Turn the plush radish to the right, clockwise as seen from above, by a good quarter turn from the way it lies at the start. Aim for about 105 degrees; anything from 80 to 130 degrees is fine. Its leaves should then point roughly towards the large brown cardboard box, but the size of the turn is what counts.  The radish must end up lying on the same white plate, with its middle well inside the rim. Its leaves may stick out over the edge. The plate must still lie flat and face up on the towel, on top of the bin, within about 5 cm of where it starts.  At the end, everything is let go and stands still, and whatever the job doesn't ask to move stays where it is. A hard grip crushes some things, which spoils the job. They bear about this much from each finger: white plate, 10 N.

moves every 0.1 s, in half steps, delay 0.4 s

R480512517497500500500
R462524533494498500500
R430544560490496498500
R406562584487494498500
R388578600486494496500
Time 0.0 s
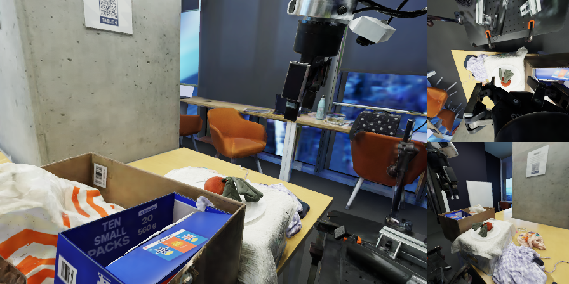C516 R544521377497598519440514421089e649425312

R380588609483492496500
R379598608482492494500
R381602603483492496500
R385608597482492497500
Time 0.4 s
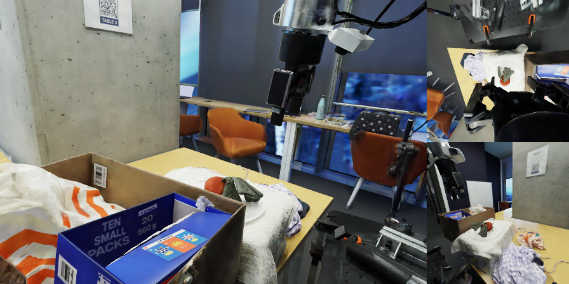C516 R536528384497599515441511420089e637424321

R392614589482492497500
R410608573485492497500
R425600563487494500500
R447566543491494502500
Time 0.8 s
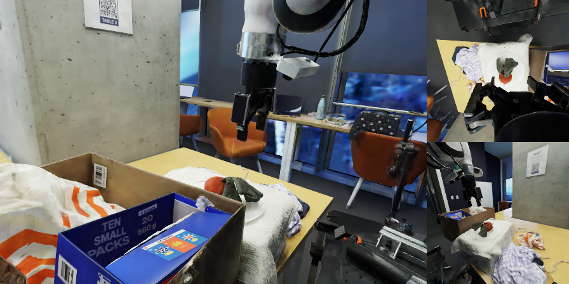C516 R523540395499600509443507418089e619427335

R465532527494496502500
R478506517
R485490510
R491488505
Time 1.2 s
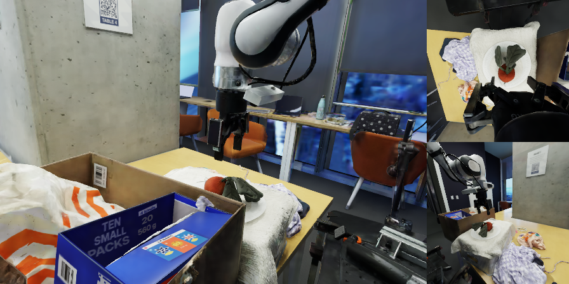C516 R512556404501600502445502417089e603435347

R495492504
R498494501
hold
hold
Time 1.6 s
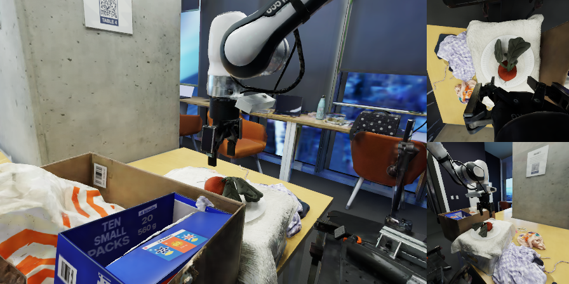C516 R509559407501600501445501416089e599439351

R504500499
R503500497
hold
hold
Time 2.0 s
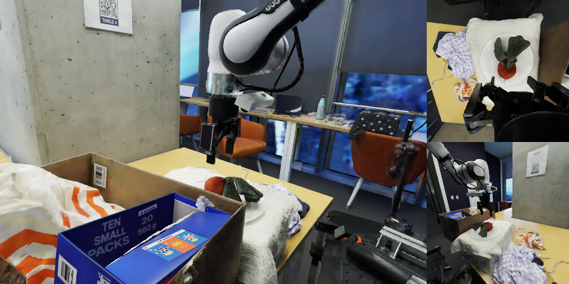C516 R509559407500600501446500416089e599439351

hold
hold
hold
hold
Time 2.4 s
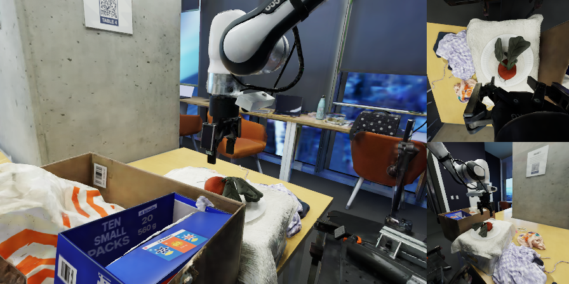C516 R509559407500600500446500416089e599439351

hold
R498528501
R498556501500504500500
R497582503
R495596504
R492592507503504503500
R492580507504504505500
R491552508505504503500
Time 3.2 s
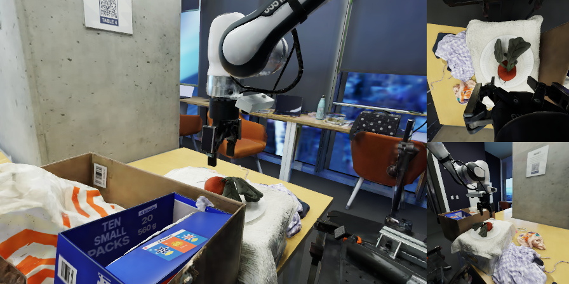C516 R510561407501600499446500416089e598440352

R492540509507504505500
R492530509507504505500
R492528509507504505500
R495530510507504505500
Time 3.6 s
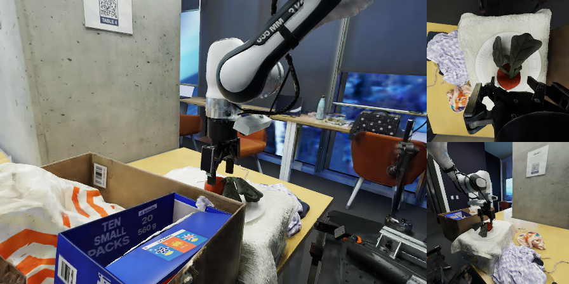C516 R510574406502600497446499416089e594444355

R495530510505504503500
R495530510507504502500
R495528510507504502500
R494526511508504503500
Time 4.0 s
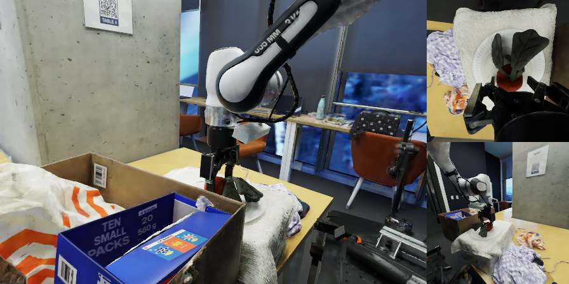C516 R509578406502600497446498416089e592446357

R492520512508504503500
R492514512508504503500
R495510512508504503500
R495508512508504503500
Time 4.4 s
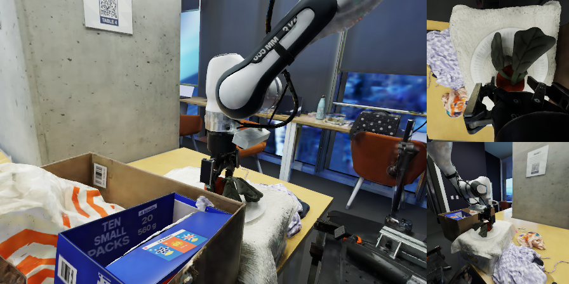C516 R510581406502600497446498416089e591447357

R495506512507504502500
R498506510507502502500
R498506504
hold
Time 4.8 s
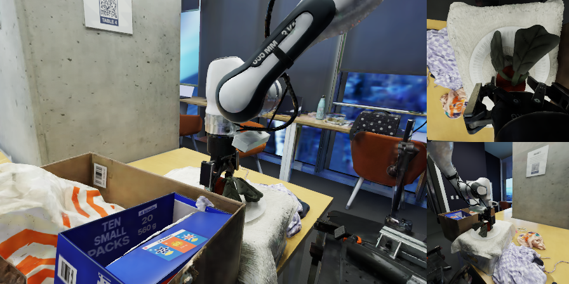C516 R509583406501600497446498416089e591448358

R502502496
R503500495
R503498497
R504496499
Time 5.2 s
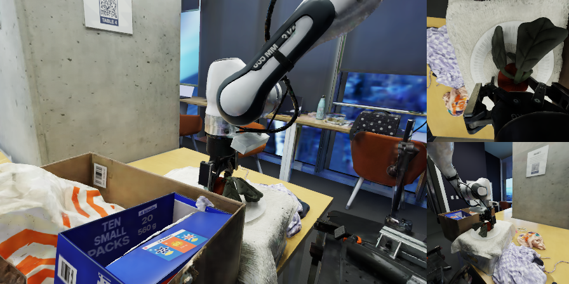C516 R508583408500600500445500417089e590448358

R503496500
R503496500
R503496500
R502496499
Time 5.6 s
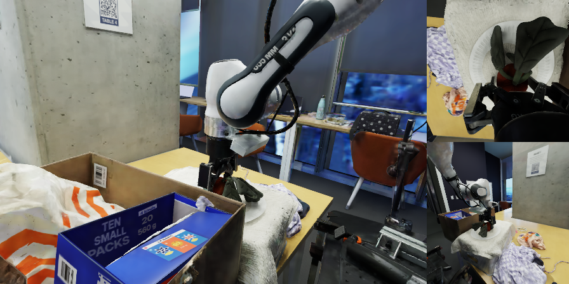C516 R508584407500600500445500417089e590449358

R502494499500500500460
R502494499500500500460
R502492499500500500460
R503494497499500498460
R503494497499500498460
R503494497499500498460
R503488497499500498460
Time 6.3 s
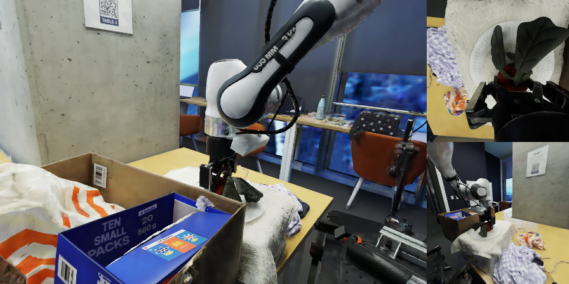C516 R508584408500600500445500417071e590448358

R503480497
R506474498499508498490
R507468496499516498490
R512472495497538497490
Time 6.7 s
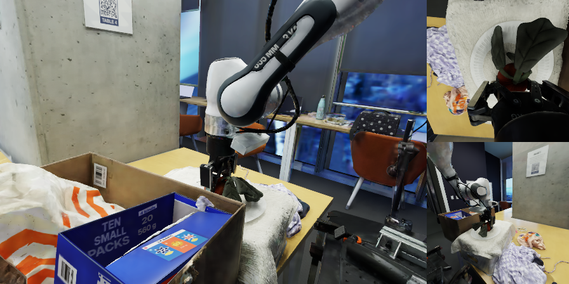C516 R508583408499600501445500417067e591448357

R516474494496556495490
R521484490495580497490
R522490489493598498490
R524494488493612498490
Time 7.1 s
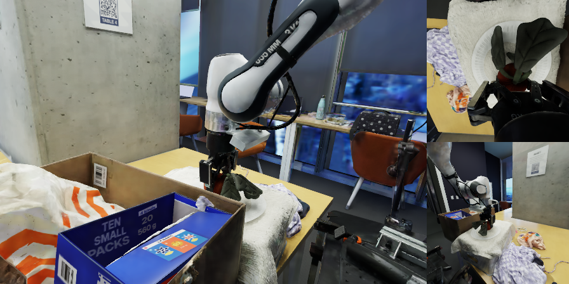C516 R508580408498600502441500419067e591447357

R524496488493622498490
R522496489494626500490
R521496487494628500490
R519498489494626500490
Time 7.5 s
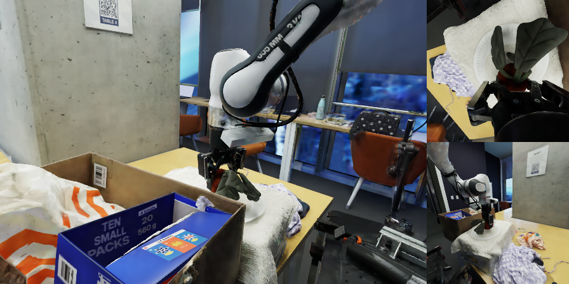C516 R510578409499600502415500448067e592445354

R518502490496624501490
R515510490496610501490
R512518490496596501490
R508524491497572503490
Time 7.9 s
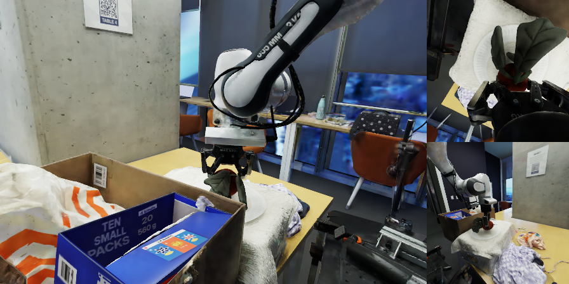C516 R514578409500600502400500508067e591444351

R502526493497554503490
R498526494498536501490
R493524495498522501490
R490520498498512501490
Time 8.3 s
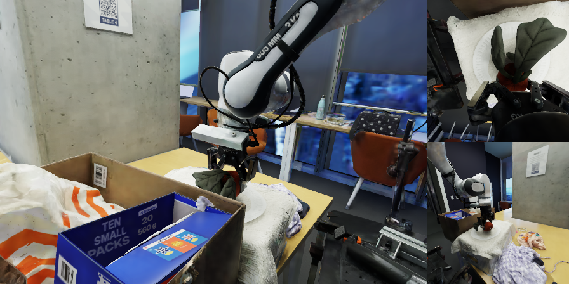C516 R517579409501600501419500558067e590444349

R487518498497508503490
R489514499
R489512499
R489512499
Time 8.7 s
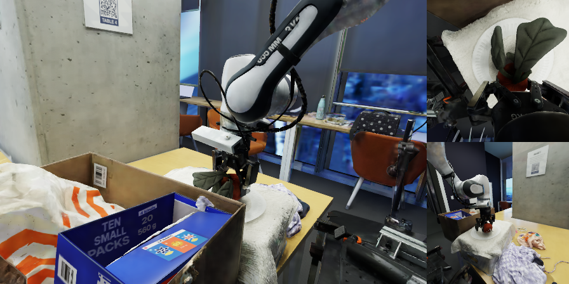C516 R518581408501600501431500572066e590444348

R489512499
R489512499
R490508501
R489504502
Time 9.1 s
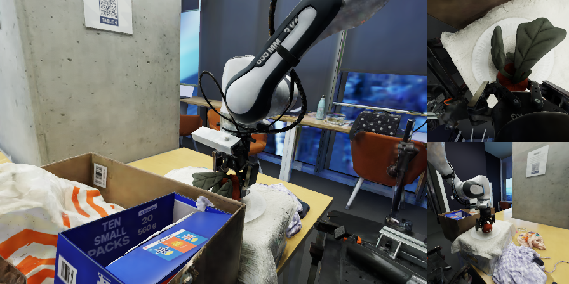C516 R518582408500600501432500573066e589444348

R491502502
R494500502
hold
hold
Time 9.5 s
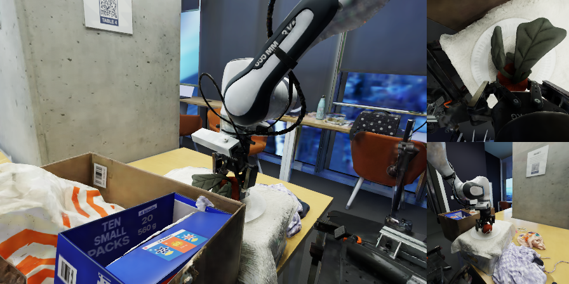C516 R517583408500600500433500574066e589445348

hold
R503498497
R503498497
R503498497
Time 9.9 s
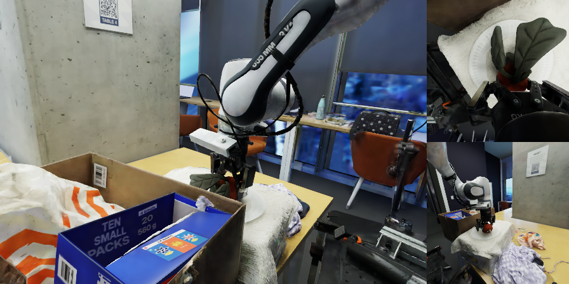C516 R516583408499600500433499574066e588445348

R503498497
R503498497
R503498497
R503498497499500498523
R503496497499500498523
R503492497499500498523
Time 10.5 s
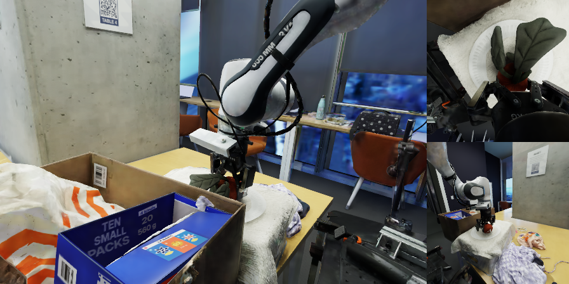C516 R516583408499600500433499574066e588445348

R502488499499500498516
R503464500500500500507
R503440500
R504398499
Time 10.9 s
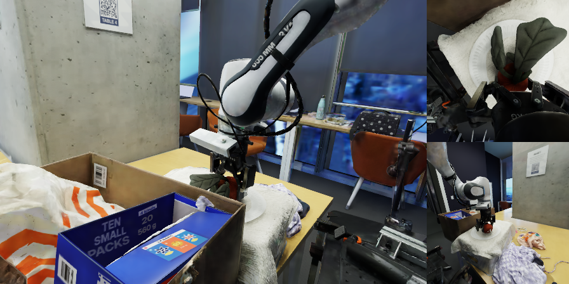C516 R516583408500600500433500574078e588445348

R507364499
R509350498
R513352497
R515398495
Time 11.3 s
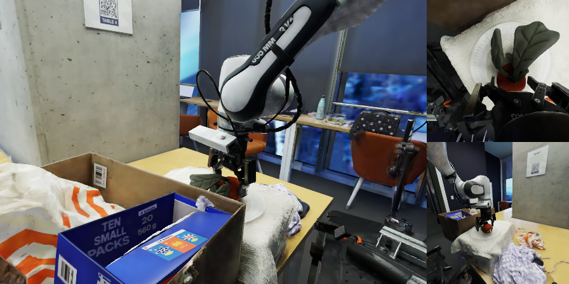C516 R516580408499600499433500574089e590444348

R514442498505504496500
R513480500503504495500
R513502500505504493500
R511506501505504493500
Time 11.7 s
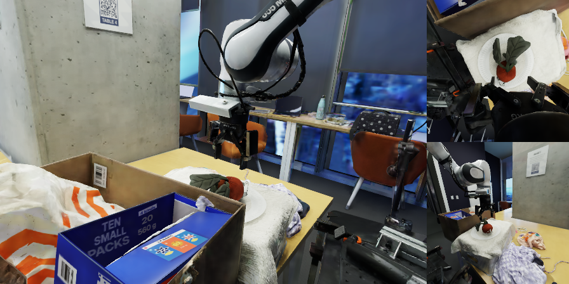C516 R515560408498600498431500572089e597438345

R510506502506506495500
R507504502505504496500
R504502502
hold
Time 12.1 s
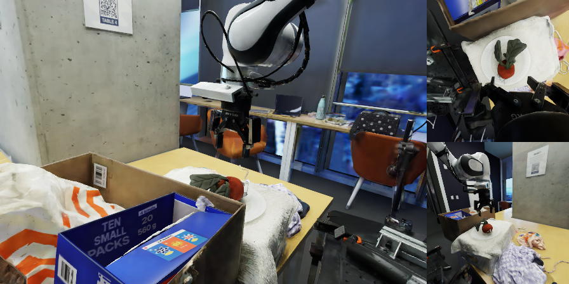C516 R516555408498600498431500572089e601435343

hold
hold
hold
hold
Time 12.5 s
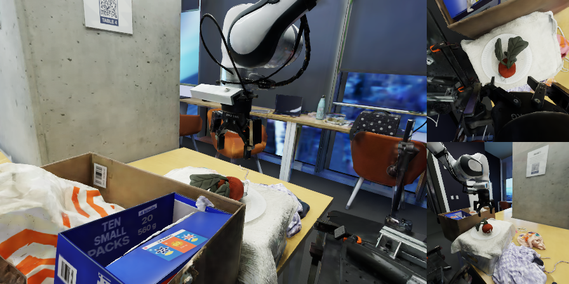C516 R517555408500600500432500573089e600435343

hold
hold
hold
hold
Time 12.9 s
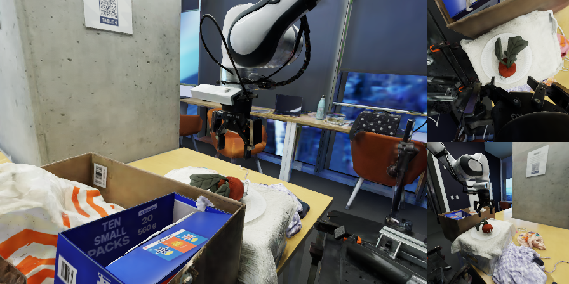C516 R517555408501600500432500574089e600435343

hold
hold
hold
hold
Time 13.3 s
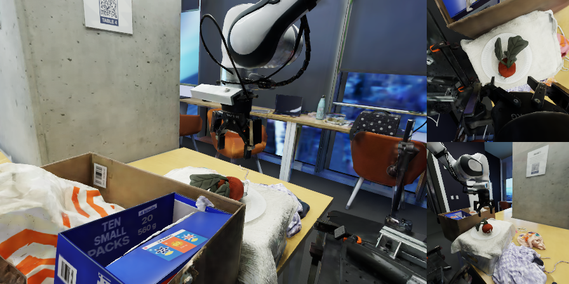C516 R517555408501600500432500574089e600435343

hold
hold
hold
hold
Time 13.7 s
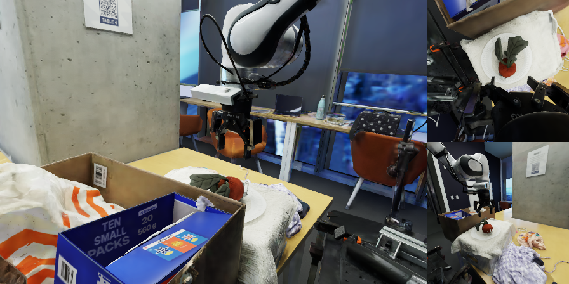C516 R517555408501600500432500574089e600435343

done
